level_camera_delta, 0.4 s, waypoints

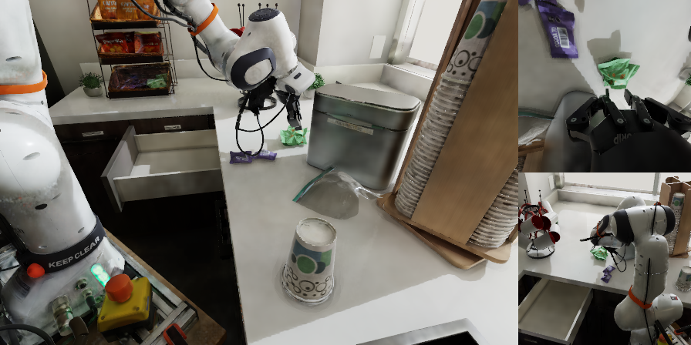R 126 318 767, 34 87 36, 8 -41 91, 40. Camera 407, 0 55 83, 100 0 0

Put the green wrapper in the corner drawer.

R498522510500500500540
